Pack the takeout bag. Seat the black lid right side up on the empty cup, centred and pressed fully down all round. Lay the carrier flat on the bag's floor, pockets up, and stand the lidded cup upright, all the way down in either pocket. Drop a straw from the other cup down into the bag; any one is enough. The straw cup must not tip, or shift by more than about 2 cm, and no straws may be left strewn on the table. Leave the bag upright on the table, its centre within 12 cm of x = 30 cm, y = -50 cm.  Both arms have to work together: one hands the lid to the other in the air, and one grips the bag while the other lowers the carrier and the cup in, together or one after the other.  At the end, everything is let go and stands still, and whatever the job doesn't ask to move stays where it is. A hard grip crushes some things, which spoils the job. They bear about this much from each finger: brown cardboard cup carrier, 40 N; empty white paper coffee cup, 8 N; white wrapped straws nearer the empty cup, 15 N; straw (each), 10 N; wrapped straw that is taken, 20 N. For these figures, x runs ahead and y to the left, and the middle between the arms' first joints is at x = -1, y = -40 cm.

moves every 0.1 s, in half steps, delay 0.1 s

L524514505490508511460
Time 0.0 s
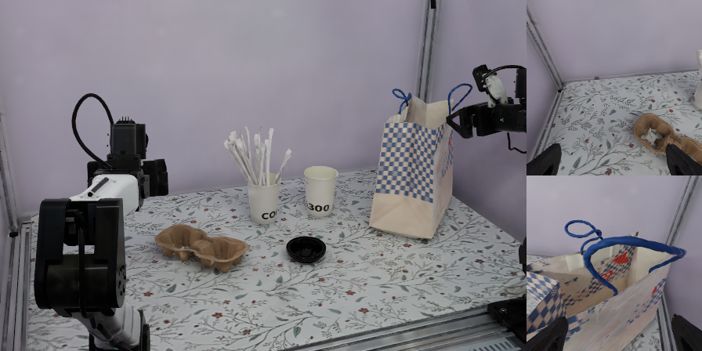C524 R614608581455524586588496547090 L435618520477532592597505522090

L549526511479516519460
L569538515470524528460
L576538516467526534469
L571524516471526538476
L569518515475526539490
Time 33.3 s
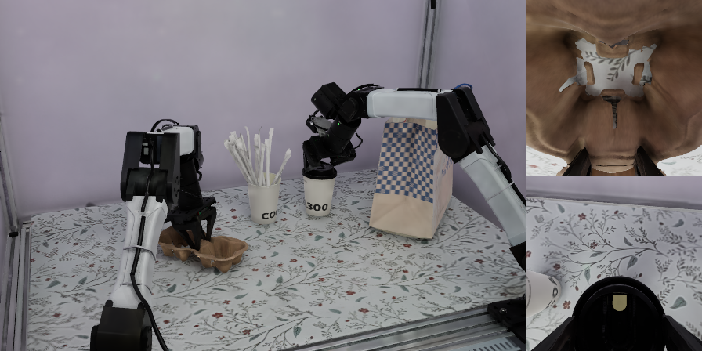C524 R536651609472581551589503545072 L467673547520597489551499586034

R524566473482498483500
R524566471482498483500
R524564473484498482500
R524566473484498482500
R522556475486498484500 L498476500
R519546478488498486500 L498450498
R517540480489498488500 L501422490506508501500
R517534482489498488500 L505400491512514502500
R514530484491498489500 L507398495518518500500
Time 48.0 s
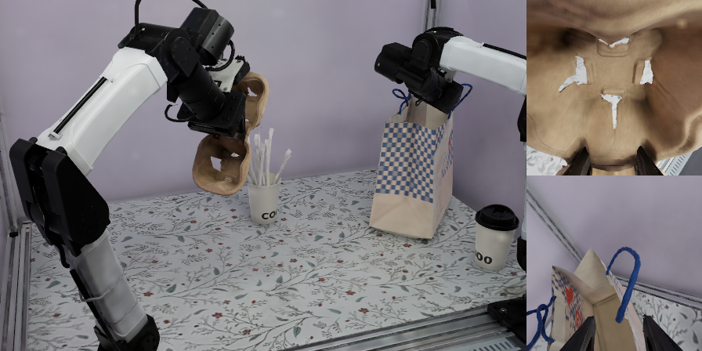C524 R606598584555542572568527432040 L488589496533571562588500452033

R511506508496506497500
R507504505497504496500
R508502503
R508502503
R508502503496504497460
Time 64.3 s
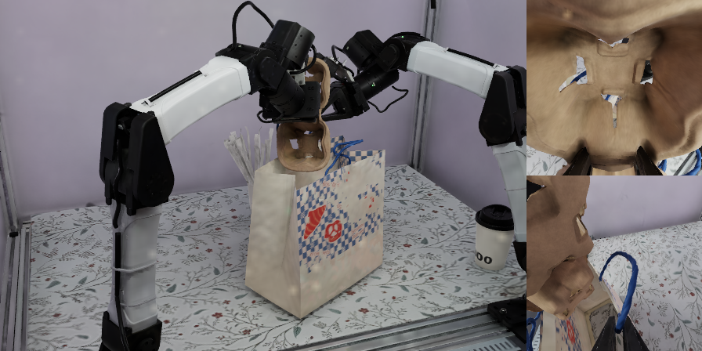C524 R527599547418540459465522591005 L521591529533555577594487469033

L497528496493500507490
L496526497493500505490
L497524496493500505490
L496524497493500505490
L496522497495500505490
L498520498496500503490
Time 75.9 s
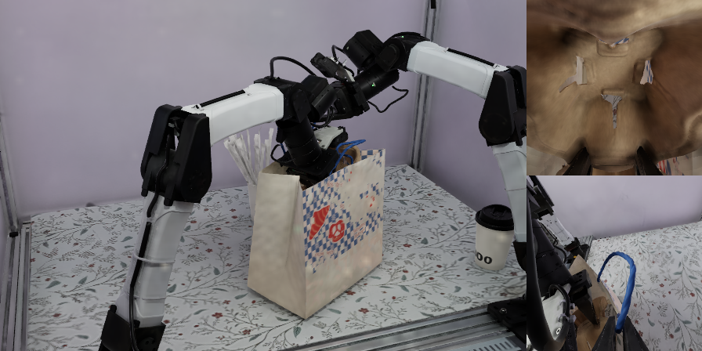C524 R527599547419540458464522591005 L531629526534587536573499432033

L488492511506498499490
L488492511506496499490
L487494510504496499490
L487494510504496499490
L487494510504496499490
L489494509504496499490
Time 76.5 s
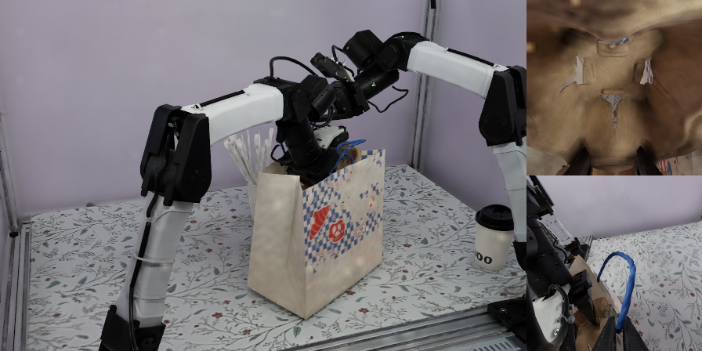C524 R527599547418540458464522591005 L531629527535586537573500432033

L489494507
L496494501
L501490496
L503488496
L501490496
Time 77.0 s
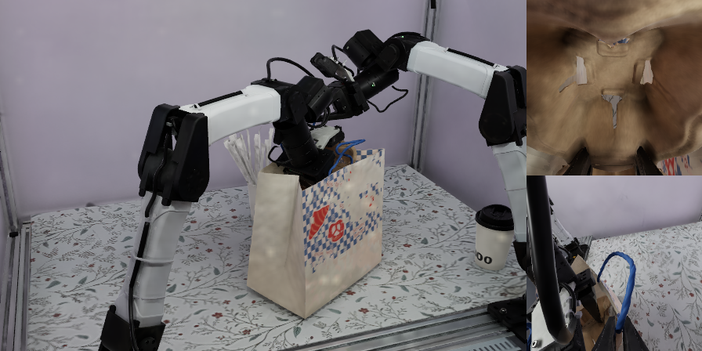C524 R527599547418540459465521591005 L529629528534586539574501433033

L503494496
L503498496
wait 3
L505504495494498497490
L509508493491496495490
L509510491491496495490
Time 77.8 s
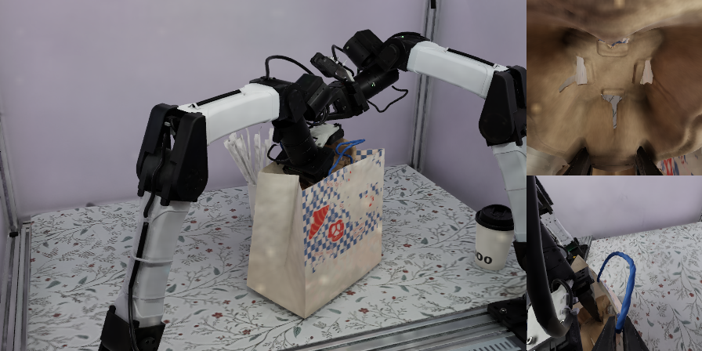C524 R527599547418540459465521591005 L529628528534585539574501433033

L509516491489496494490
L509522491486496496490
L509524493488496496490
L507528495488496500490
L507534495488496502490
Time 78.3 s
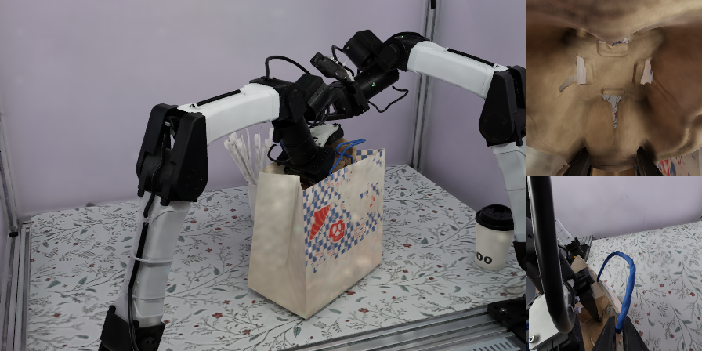C524 R527599547418540458465522591005 L529628527536585538576498435033

L506538497488498502490
L506544497487500504490
L506550497487500506490
L506552499487500506490
L506558499487500508490
L506564501485502510490
L508566501485502510490
L508566501485502510490
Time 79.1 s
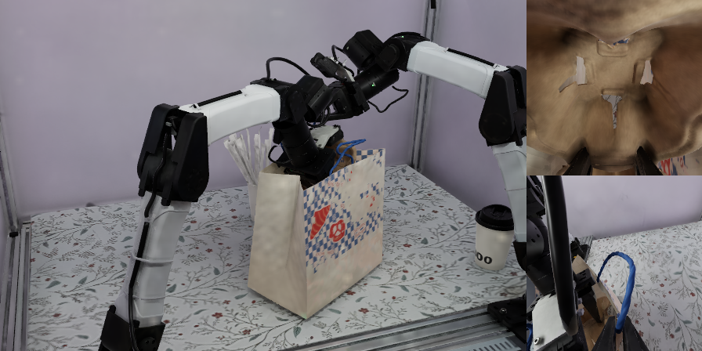C524 R527599547418540458464522591005 L530629528535586537576497435033

L506560501487502510490
L504554499489502509490
L504554499489502509490
L504556501488504511490
L504560501488504511490
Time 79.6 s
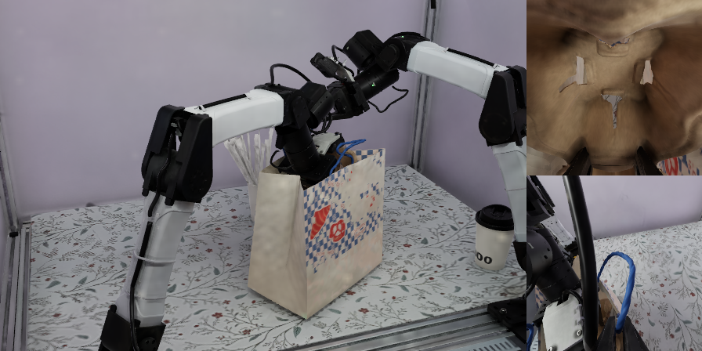C524 R527599547418540458464522591005 L530633528533587535576497435033

L504558501488504511490
L504550499489502509490
L504544499491502507490
L502542498491502507490
L502542498491502507490
L502542498491502507490
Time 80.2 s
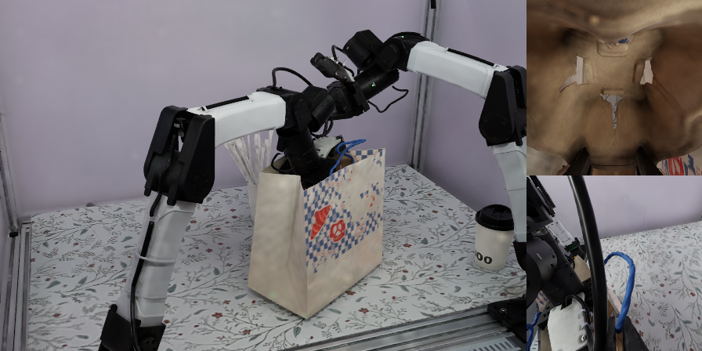C524 R527599547419540458464522591005 L530635528532588534576497435033

L502540498491502507490
L503530496493502505490
L501514496
L501500494
L501496496
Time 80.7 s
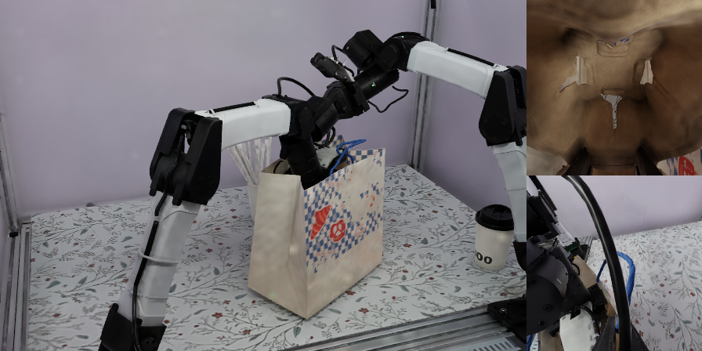C524 R527599547419540458464522591005 L530641529530590531576498434033

L501496494
L499496496
L498496498
L498496500
L500496498
L500494498
L500496500
L498496500
L500494500
L500496500
L500494500
L500494500
L500494500
L500496500
L502518502497494506490
L504542503494488513490
L502566502489488519490
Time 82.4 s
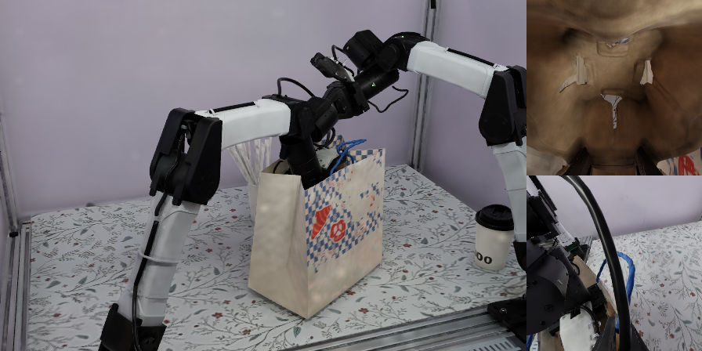C524 R527599547419540458464522591005 L530641528529591530576497435033

L502586502485490520490
L500596498481494522490
L497588496481496520490
L497562496488496515490
L499550494490498513490
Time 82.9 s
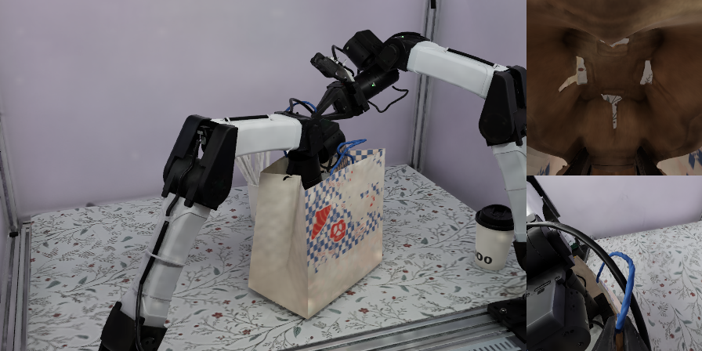C524 R527599547419540458464522591005 L529654527519596521577498436033

L499542492490498511490
L497546490490498513490
L497550490488498513490
L497546490490498513490
L499540490490500511490
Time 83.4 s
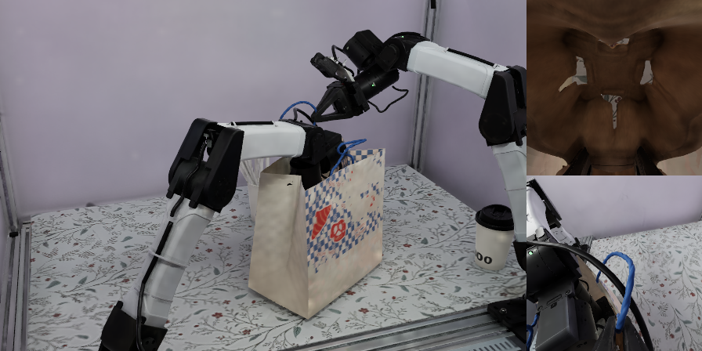C524 R527599547419540458464522591005 L528659525515598516577499436033

L499538490490500511490
L499536490492500511490
L499536492492500511490
L501532494495500509490
L501526496495500507490
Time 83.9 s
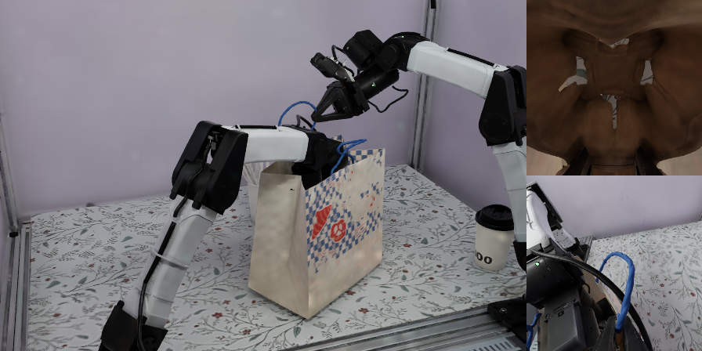C524 R527599547419540458464522591005 L527663524512599512577499436033

L501522496497500506490
L502520498497498506490
L502520498497498506490
L502520498497498506514
L502520498497500506506
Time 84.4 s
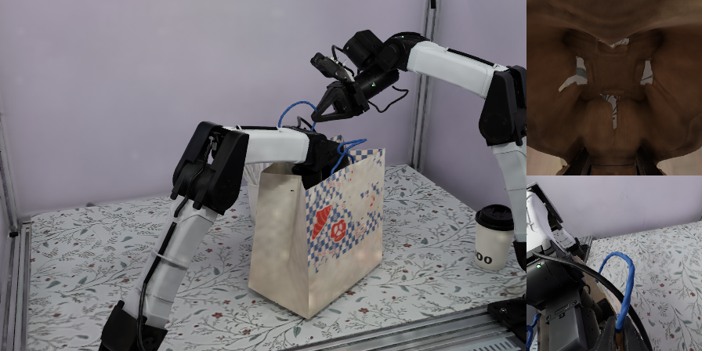C524 R527599547419540458464522591005 L527664524511599512577499436034

L500518498497498506500
L500512498
hold
L499496504
L499496504
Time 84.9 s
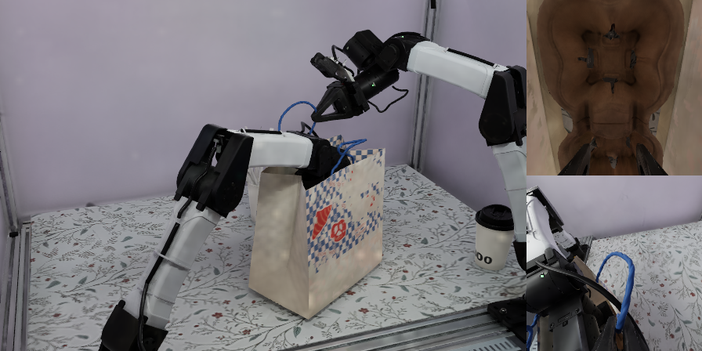C524 R527599547419540458464522591005 L528666523509599510577499436039

hold
hold
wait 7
L500480502502500500500
L500458502504498499500
L501434506509496495493
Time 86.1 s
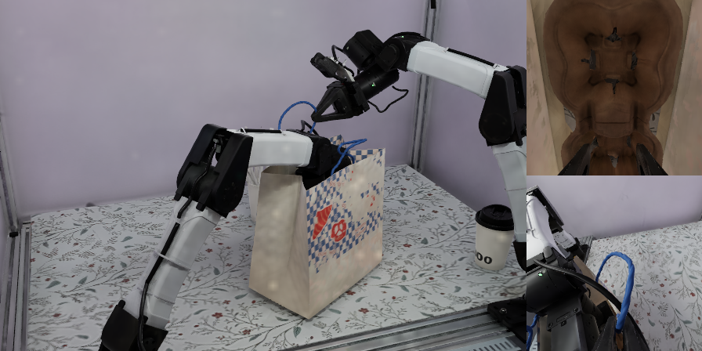C524 R527599547419540458464522591005 L528665523509599511577500437039

L505418511513496490493
L504406513518496486490
L504390515524494483494
L506374517529494480500
L506364519533492478500
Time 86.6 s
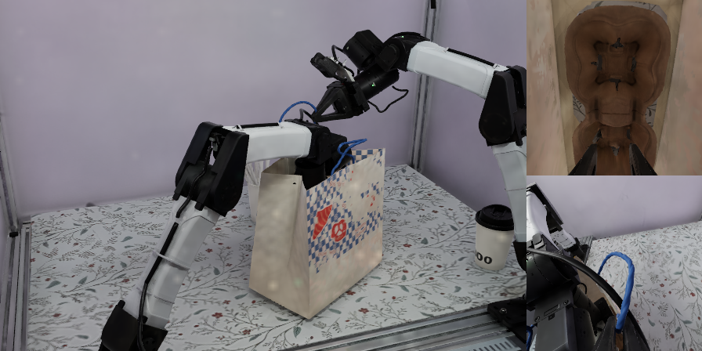C524 R527599547419540458464522591005 L528658524510598515579501438027

L506372517531492478500
L506386515527492479500
L507398511523492479500
L505402509521492479500
L503400506523492479500
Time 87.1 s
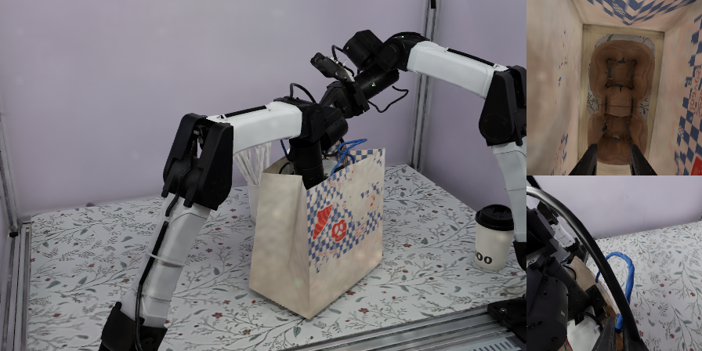C524 R527599547419540458464522591005 L528645526516595525581502442027

L503396506523494479500
L503394504525496479500
L503396504525498479500
L502396500525502479500
L501396496525504481500
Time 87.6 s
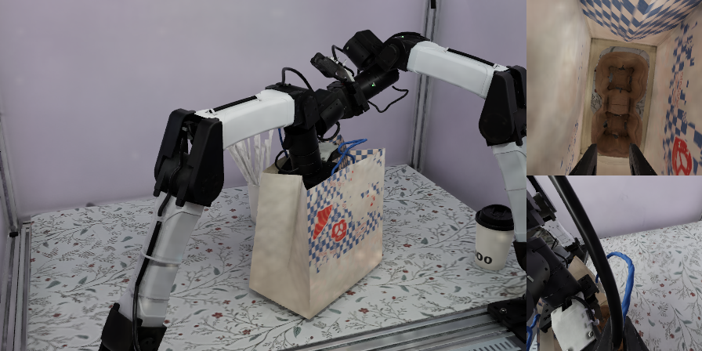C524 R527599547419540458464522591005 L527636526520593531583501444027

L494390485525508481500
L489386476522510483500
L482376465525510481500
L480372457527508481500
L476370452529506480500
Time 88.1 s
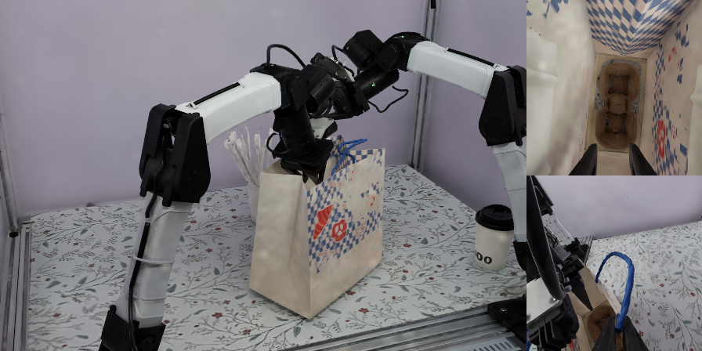C524 R527599547419540458464522591005 L525621523528588540582500443027

L472374450531506480500
L468382453531502482500
L467386459533500480500
L479414473526500485500
L490444487520500489500
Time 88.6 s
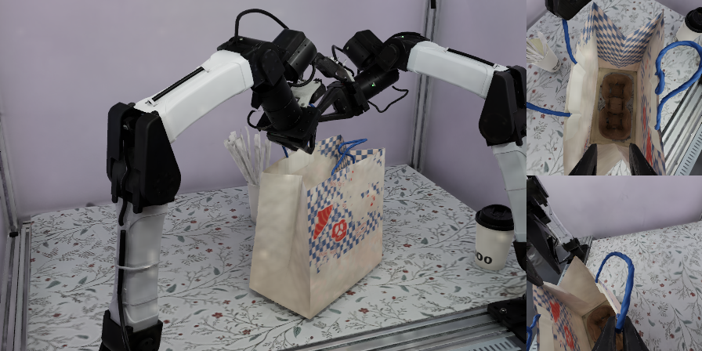C524 R527599547419540458464522591005 L520601514536578551582500442027

L500466500513500492500
L503478504511502493500
L505478505511502493500
L506478503511502493500
L504476503509502493500
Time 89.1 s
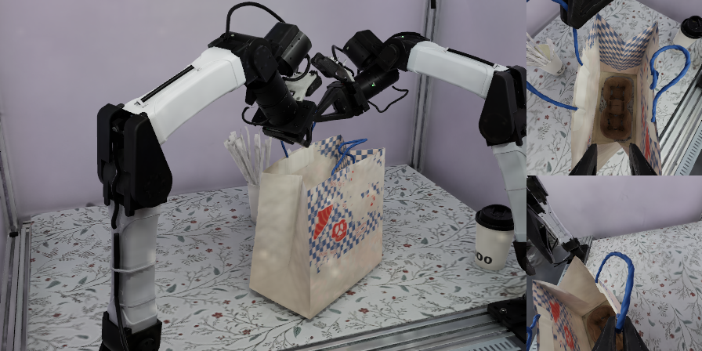C524 R527599547419540458464522591005 L519599513537576554582501442027

L502476500509502495500
L500480498507502495500
L498488498
L500496498
L500504498
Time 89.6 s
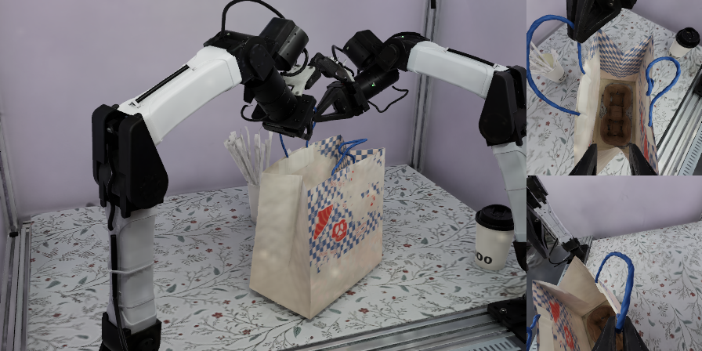C524 R527599547419540458464522591005 L519595513540571557581500442027

L502508500
L502510500
L502510500
L502508500
L502506500
L502504500
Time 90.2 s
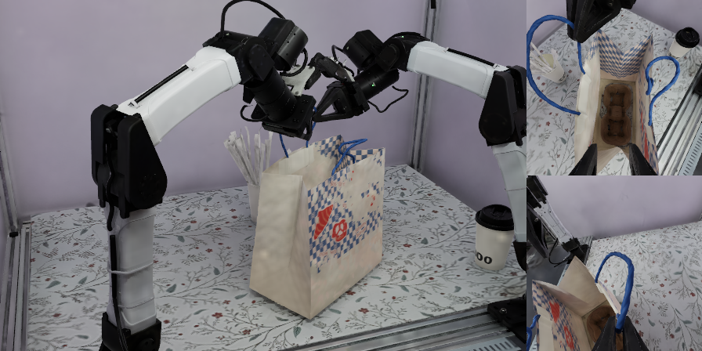C524 R527599547419540458464522591005 L519595513540571557581501442027

L502504500
L502504500
L500504502
L500504502
L500504502
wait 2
R502478500500502500496 L483472479
R504454499500506500496 L465438459
R510438499500516500496 L440424450498508500506
R514440500498528498496 L424426449499516496506
R516464502495530493496 L427462458496518501500
R520464503499538496496 L415482470496526497500
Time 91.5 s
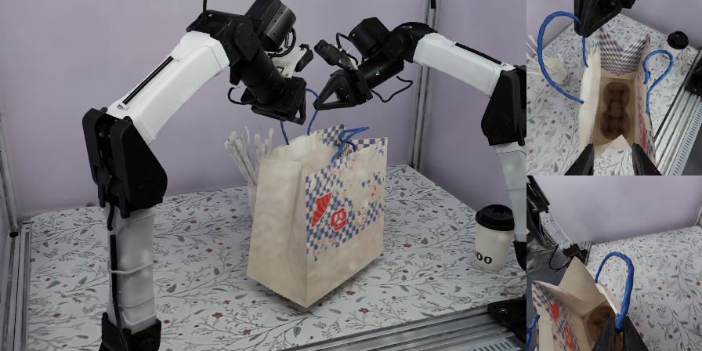C524 R529592547416540462469522592005 L513586509543571556579500439032

R519462507502544500496 L415486474501536492500
R513474510502540500496 L428490478502536488500
R511474512504544503496 L436498483506542485500
R508474517506548503496 L449506487511550479500
R506486519504542501496 L467508490509544481500
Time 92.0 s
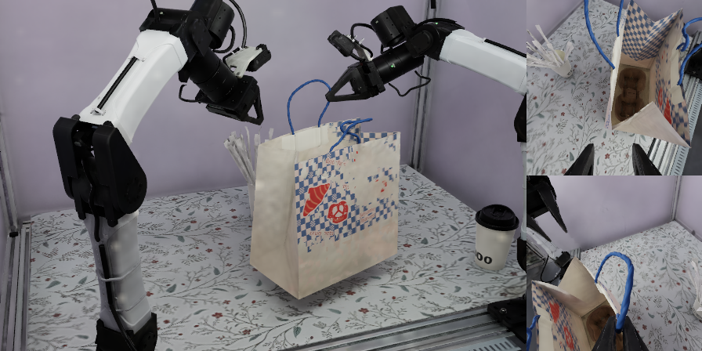C524 R534587544411541479489524596005 L496587509551572548571496430032

R508482519504546503496 L464508501515544476500
R511480522505552505496 L471506502522550471500
R509488523503544504496 L482504496520542474500
R511484522505548505496 L477508505522540471500
R515480526507554507496 L485512508527544467500
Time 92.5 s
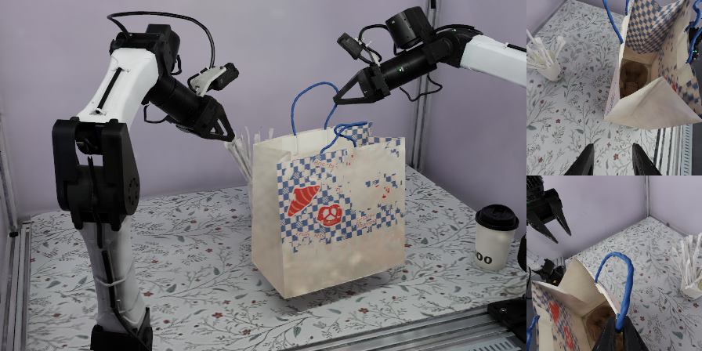C524 R537587543410543498510525596005 L484596512565565539558490419032

R519490523505562505496 L484532516526548459500
R524490519505564507496 L480544530526544457500
R518480529507554509496 L497526520521536464500
R518482535507554509496 L509526521521536462500
R519488537507558509496 L513524524524534459500
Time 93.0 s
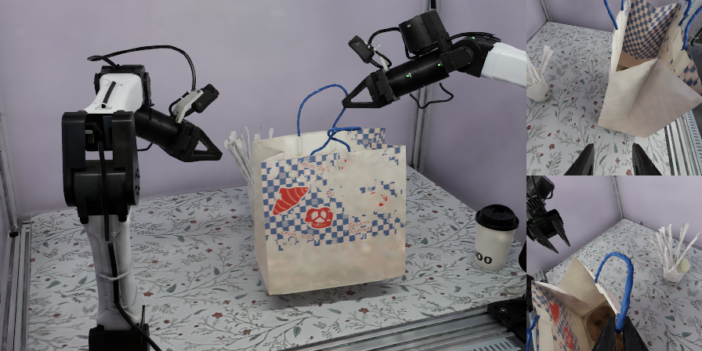C524 R541588540413545520534524591005 L480606517582550528538489408032

R514494532507550509496 L509520519521528462500
R521494527507552509496 L508536527516524460500
R522488531507554511496 L511532526518522460500
R522486531509550511496 L511524524518520460500
R523498527507552511496 L506510515512514469500
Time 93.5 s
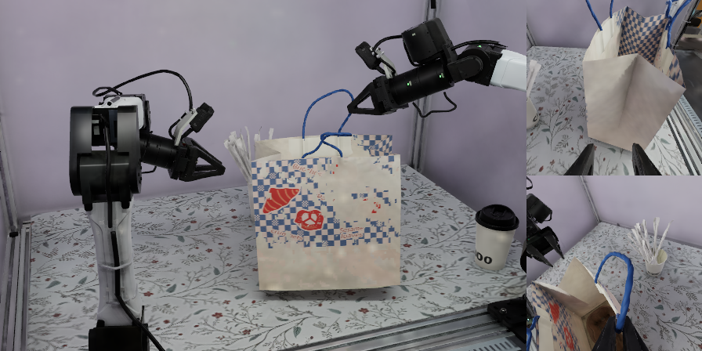C524 R544592540420546539553523582005 L482617523592534519522492403032

R524506530508554513496 L502490502509508477500
R520504529508548513496 L499474492509506481500
R516502528508538513496 L499472490504504484500
R512492532508532515496 L497476490500502486500
R508496529508526513496 L497478492498500486500
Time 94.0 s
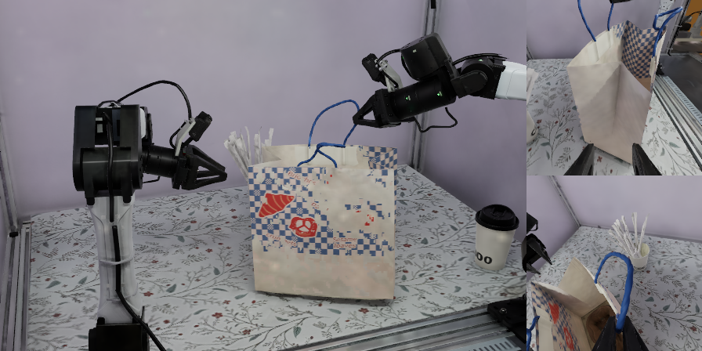C524 R547597540429546553567522571005 L482619526595527516517497402032

R505498523507522511496 L497480492498500488500
R503496521507518509496 L499486492497500492500
R504500519507516507496 L501490492497502496500
R502504518507514507496 L503496492
R502508518505514507496 L501498494
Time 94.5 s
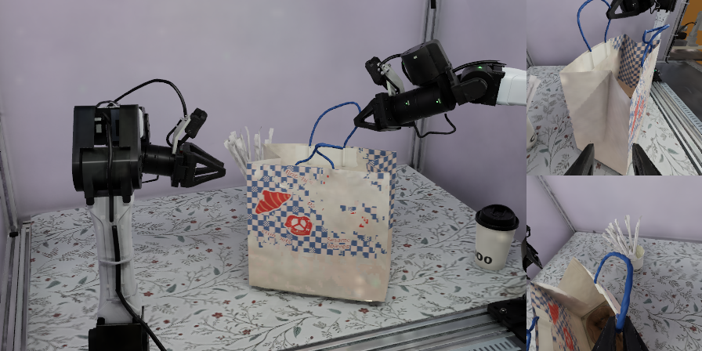C524 R548598541430544557570523568005 L482617525596521515517495402032

R502508518505512505496
R502504516506512503496
R502502516504512503496
R502502516504512503496 L499498504
R502502516504512503496 L499498504
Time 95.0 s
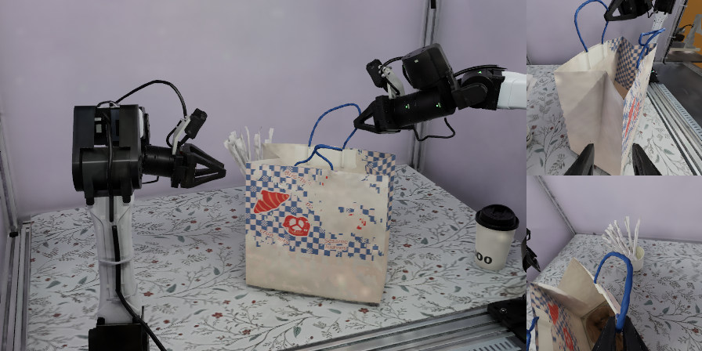C524 R548599541430542558570524567005 L482617524597521515516494402032

R502502516504512501496 L499498504
R502502514504510501496
R502502512504508501496
R501502510504506501496
R499502506
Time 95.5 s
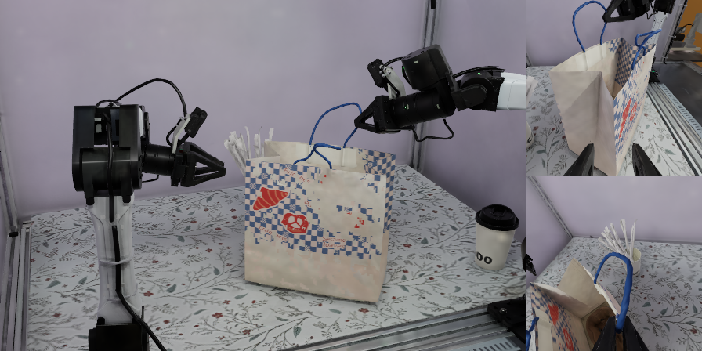C524 R548599543432541561572524565005 L482616524597521515516495401032

R497502504
hold
hold
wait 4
L521506507
L539510513498500500500
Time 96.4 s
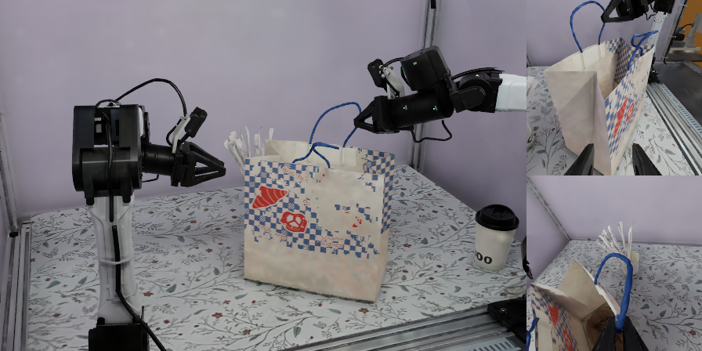C524 R548599543433540563573524564005 L482616525597521515516495401032

L543512512
L548508506498502500500
L539498507
L533496507
L530500502
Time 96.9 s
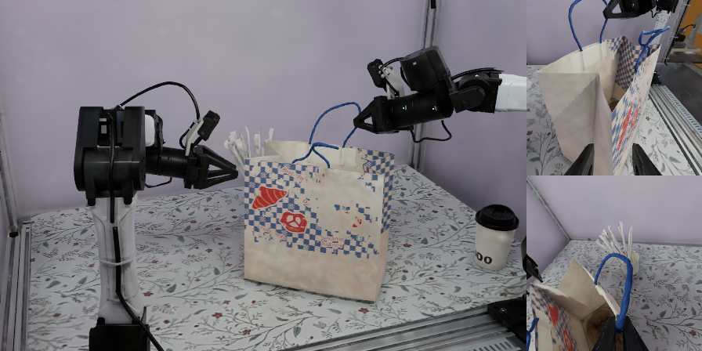C524 R548599543433540563573523564005 L488619527597521514516493401032

L522498499
L521498497
L521496495
L525500493500500500500
L527498494
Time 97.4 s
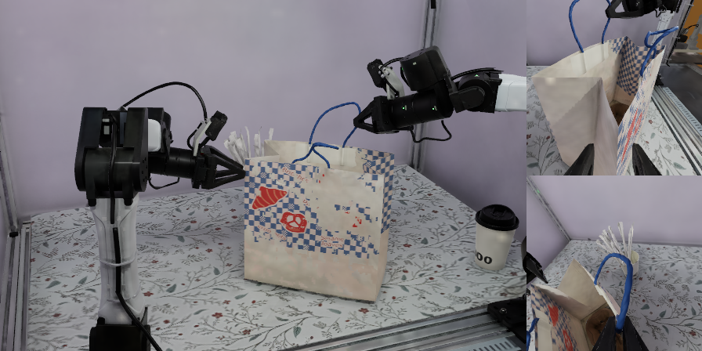C524 R548599543433540563573523564005 L492620529597521514516493402032

L519498492
L513498492
L507498491
L507498491
L506498489502500500468
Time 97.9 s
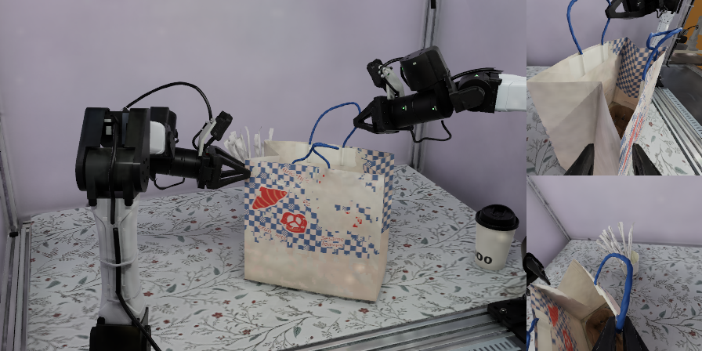C524 R548599543433540563573523564005 L494620529597521514516492402032

L506498489502500500468
L505496491502500500483
L505498495502500500494
L504498497502502500494
L504498499502502500494
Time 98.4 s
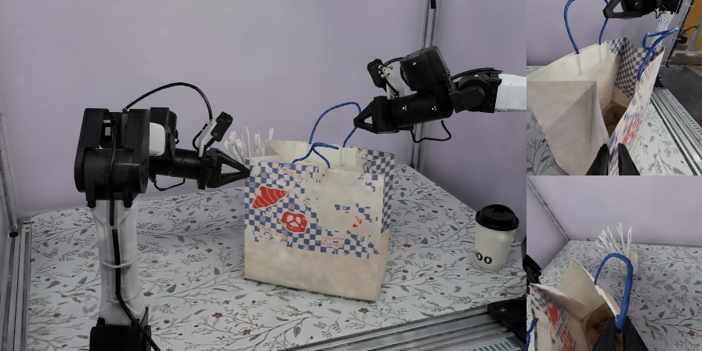C524 R548599544433539563574523564005 L494620528597521515516492402008

L504498499
L504498499
L504498499
L504498499
L502498498
L502498498
L502498500
L502496500
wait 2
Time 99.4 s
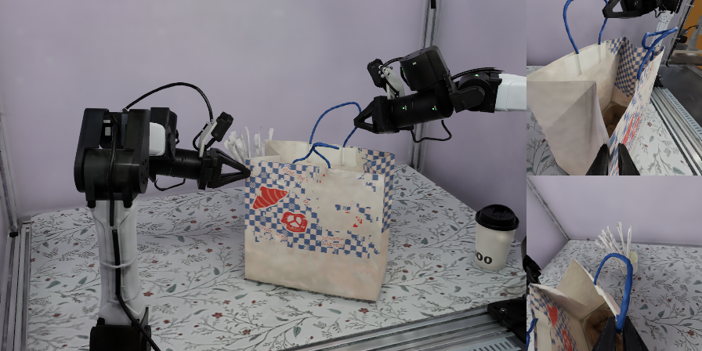C524 R548599544433540563574523564005 L494620528597521514516492402008

hold
hold
hold
R500500500498500500536
R500500500498500500536
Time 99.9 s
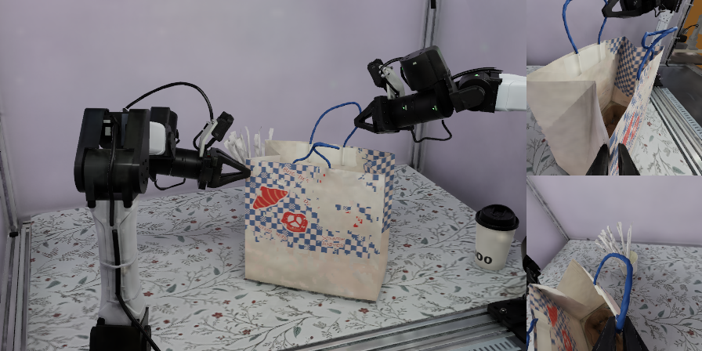C524 R548599543433540563574523564008 L494620528597521514516492402008

R500498500500500500528
R499488506503504504500 L489504505
R499484508505504507500 L487504506
R499484508505504507500 L489504505
R499482508505504507500 L492506503
